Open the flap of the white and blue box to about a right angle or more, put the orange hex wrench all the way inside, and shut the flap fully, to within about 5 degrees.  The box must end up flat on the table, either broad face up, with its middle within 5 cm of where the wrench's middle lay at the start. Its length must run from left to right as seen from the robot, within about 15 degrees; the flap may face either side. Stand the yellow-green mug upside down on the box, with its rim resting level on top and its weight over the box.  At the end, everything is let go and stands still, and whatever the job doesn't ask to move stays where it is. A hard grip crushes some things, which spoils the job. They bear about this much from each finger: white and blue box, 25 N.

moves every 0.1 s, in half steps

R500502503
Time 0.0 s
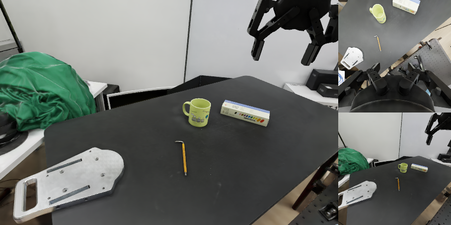C533 R556526340498600501599502484085

R501504510498496501500
R501510520498492504500
R503516534499488506500
R503524544498486507500
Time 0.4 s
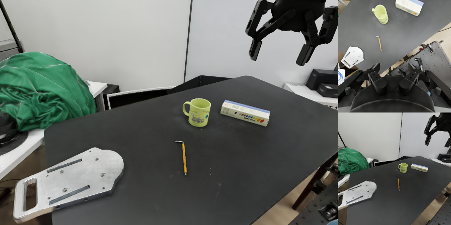C533 R556527344496600500599504489085

R505530556496482508500
R508538563496480511500
R512542573500476513500
R518548581502474514500
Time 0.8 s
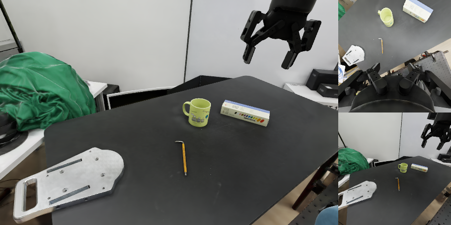C533 R557533356489599499599511502085

R524554585502472514500
R532560588501470517500
R537564591505468519500
R544568593508468519500
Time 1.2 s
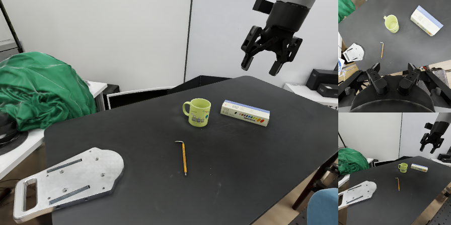C533 R563543373479598498596521521085

R550572594511468519500
R557578590511466519500
R564580590515466521500
R570582585518466519500
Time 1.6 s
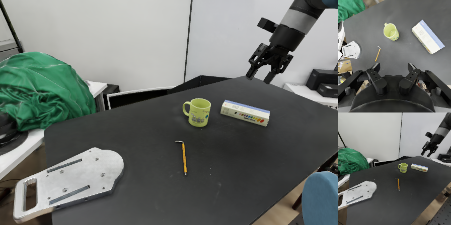C533 R574557389467594501586529542085

R575584581523468518500
R577586571524468516500
R581586566524470516500
R583586556526472515500
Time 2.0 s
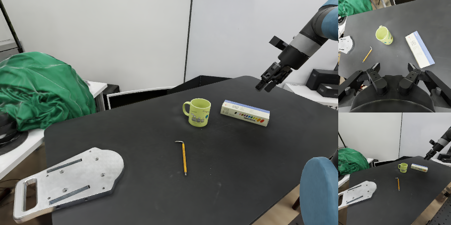C533 R588572403457590508572529563085

R583586550527474514500
R581584542530476511500
R578582534529476510500
R577576527528478508500
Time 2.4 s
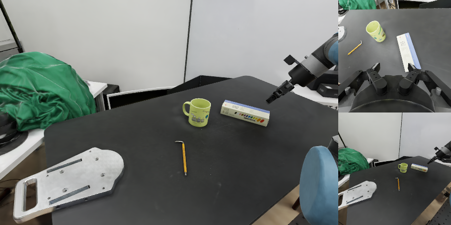C533 R603586411449584517560520578085

R572572521526480507500
R565564516525484505500
R557558512524486504500
R550552507523488502500
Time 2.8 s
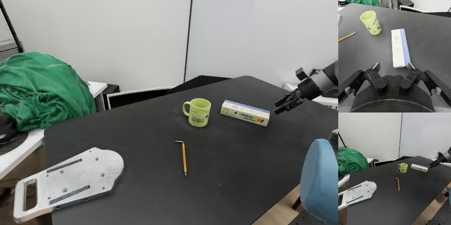C533 R614597414445580525551509586085

R542546504520490502500
R534536500514492501500
R523528499510494502500
R514518498506496501500
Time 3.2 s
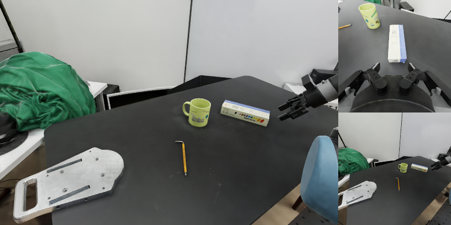C533 R620602415443577529547501589085

R504510499
R500504497
R499502498
R497504497
R497504497
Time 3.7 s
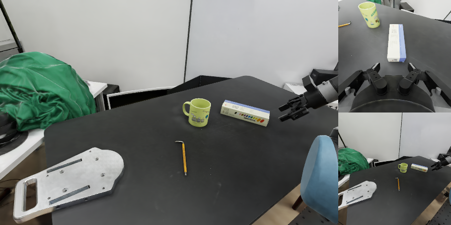C533 R621603415443577530546500589085

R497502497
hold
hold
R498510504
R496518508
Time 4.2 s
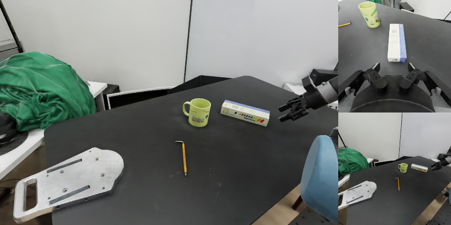C533 R621604415443577529546500589085

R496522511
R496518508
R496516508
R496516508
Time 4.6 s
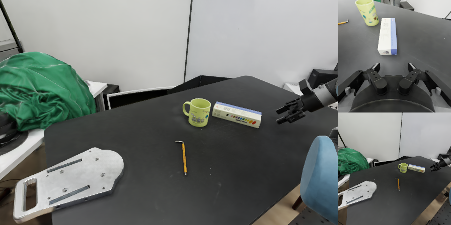C533 R620608416443577529546500589085

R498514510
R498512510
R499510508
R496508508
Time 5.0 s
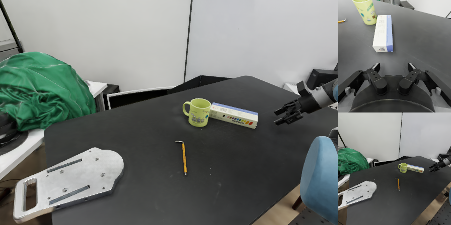C533 R620610417443577529546501589085

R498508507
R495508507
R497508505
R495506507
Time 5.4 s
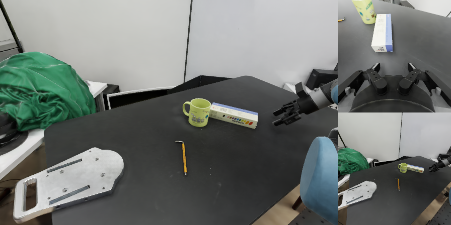C533 R619611418443577529546501589085

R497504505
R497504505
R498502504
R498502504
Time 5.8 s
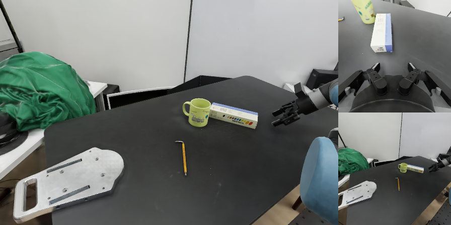C533 R618612418443577529546501589085

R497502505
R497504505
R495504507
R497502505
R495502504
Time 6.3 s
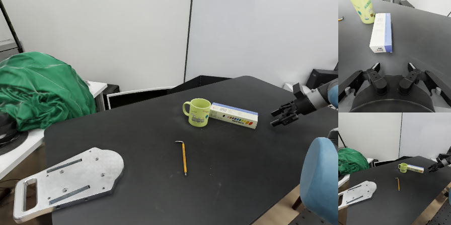C533 R618613419443577529546501589085

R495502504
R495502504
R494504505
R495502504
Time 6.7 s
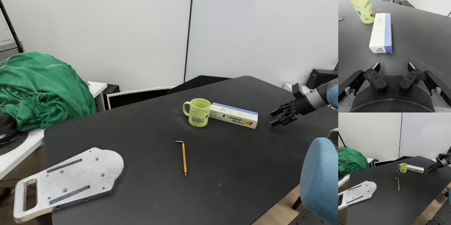C533 R617613419443577529546500589085

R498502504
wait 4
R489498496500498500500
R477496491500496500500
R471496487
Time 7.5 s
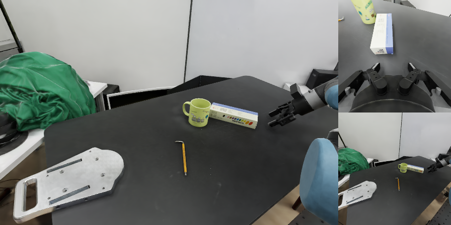C533 R615613419442577528545501589085

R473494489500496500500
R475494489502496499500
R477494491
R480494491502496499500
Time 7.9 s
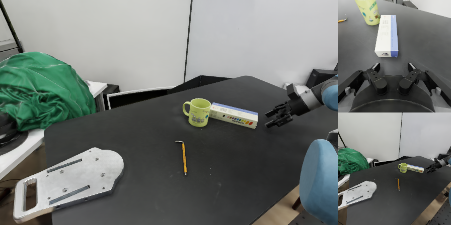C533 R610613417442577528543500590085

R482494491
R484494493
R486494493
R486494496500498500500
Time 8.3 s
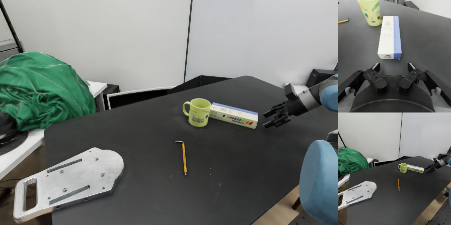C533 R608613416442577527542500591085

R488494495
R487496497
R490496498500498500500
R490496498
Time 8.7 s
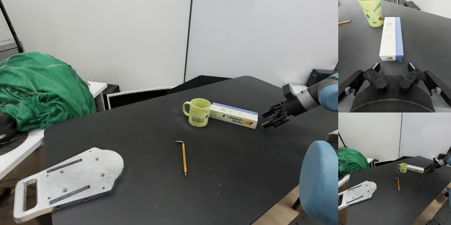C533 R606613415441577526541501591085

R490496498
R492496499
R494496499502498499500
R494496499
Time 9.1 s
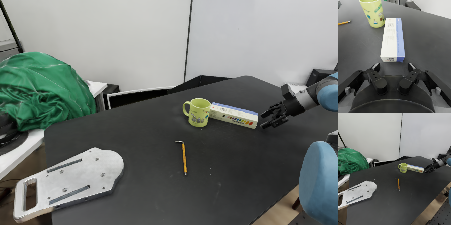C533 R604613415441577525540501591085

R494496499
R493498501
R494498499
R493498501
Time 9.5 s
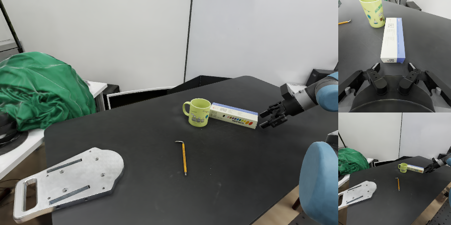C533 R604613415441577525540500592085

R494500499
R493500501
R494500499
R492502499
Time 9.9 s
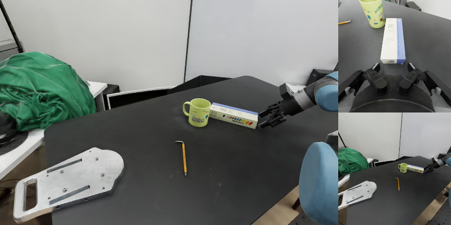C533 R603613415441577526540500592085

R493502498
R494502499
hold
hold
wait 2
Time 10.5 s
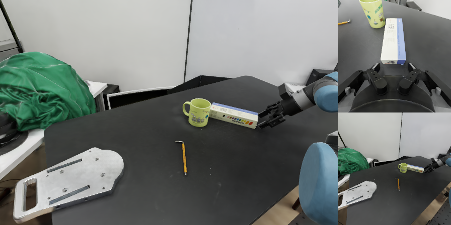C533 R602613415441577526540500592085

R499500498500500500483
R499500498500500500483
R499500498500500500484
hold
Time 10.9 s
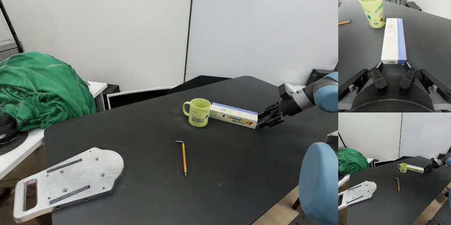C533 R602613415441577526540500592068

hold
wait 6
R504498499493500485500
R507498496487500469500
R510496497481500459500
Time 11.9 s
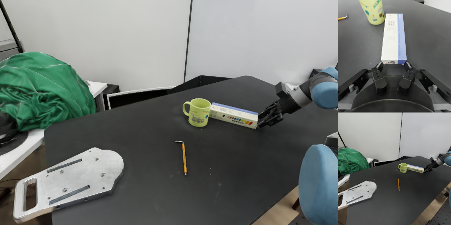C533 R603613415450584522540500592068

R510496497481500456500
R510494497480500457500
R510492497481500456500
R510492497481500459500
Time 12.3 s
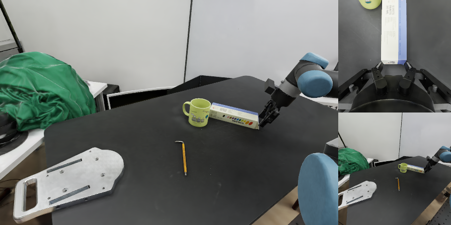C533 R604612414475596511540500592068

R510492497483500457500
R510490499483500457500
R509490498481500456500
R506492501487500472500
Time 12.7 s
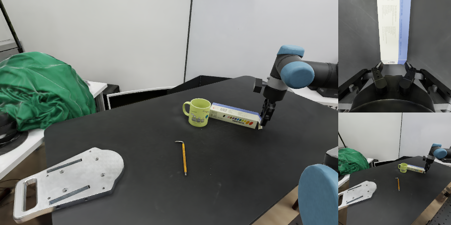C533 R605610413501600500540500592068

R503498500494500489500
hold
hold
hold
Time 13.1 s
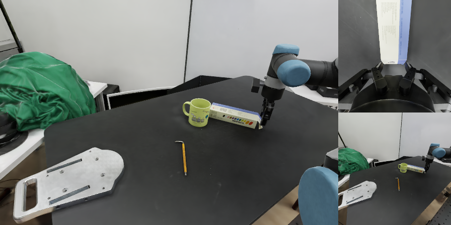C533 R605610413503600498540500592068

hold
R503500500500500500509
R501500502500500500509
R501500502500500500508
hold
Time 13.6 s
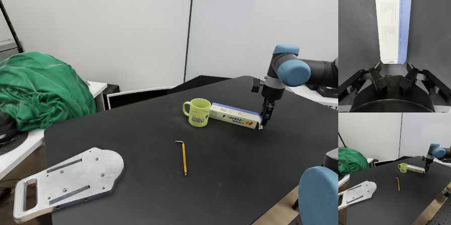C533 R606610414503600498540500592077

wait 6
R498502501505500512500
R496504501510500525500
R496506501517500536500
R494504502517500536500
